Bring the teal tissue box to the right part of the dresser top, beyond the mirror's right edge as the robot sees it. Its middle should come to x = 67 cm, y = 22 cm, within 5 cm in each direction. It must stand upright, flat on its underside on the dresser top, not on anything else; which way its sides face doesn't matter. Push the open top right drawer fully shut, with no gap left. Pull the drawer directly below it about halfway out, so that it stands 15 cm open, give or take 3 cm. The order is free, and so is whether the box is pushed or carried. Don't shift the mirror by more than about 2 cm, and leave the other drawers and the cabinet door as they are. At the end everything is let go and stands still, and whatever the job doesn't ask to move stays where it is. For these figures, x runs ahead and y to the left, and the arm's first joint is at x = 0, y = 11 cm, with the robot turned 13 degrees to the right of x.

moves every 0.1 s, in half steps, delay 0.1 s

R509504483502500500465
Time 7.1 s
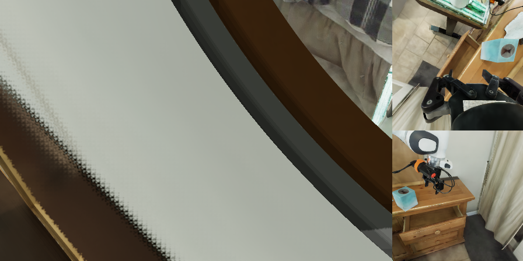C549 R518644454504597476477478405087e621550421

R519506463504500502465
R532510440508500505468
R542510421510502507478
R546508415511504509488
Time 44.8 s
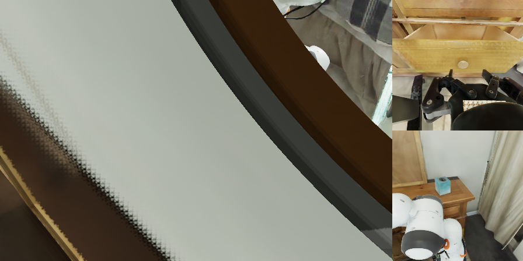C549 R534780470436552443433499574087e580628494

R500482502
R500488504
R500494504
hold
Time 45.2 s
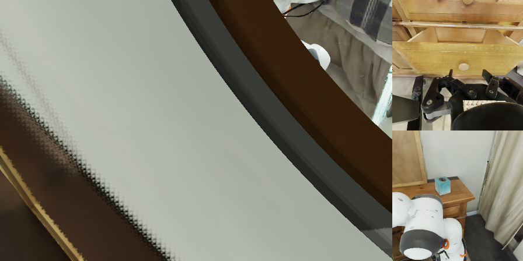C549 R534778469436551442432499574087e580626495

hold
R496504498
R496504498
R498504500
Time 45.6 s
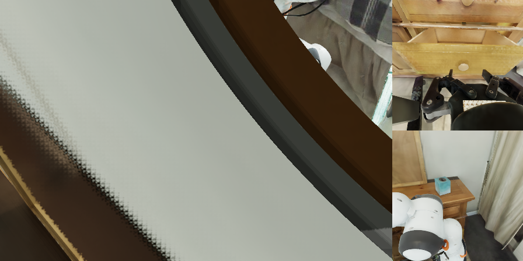C549 R534777469436550442433499574087e581626495

R500506500
R502506502
R502506502
R502506502
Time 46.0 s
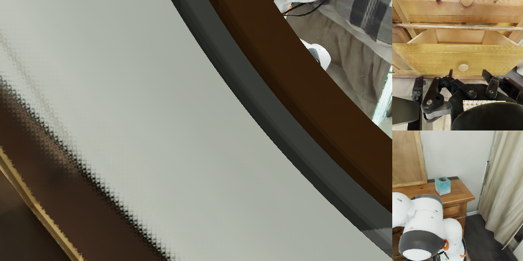C549 R534777469436550442433499574087e581626495

R502506502
R502506502
R500506502
R500506502
R500506502
R502506502
R502506500
R502504500
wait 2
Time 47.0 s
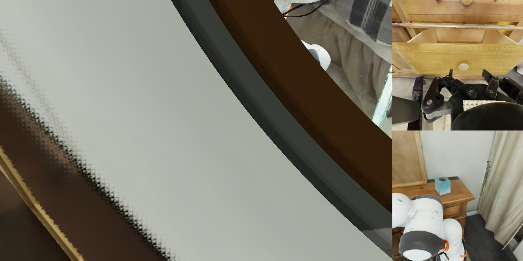C549 R534778469436550442433500574087e581627495

done
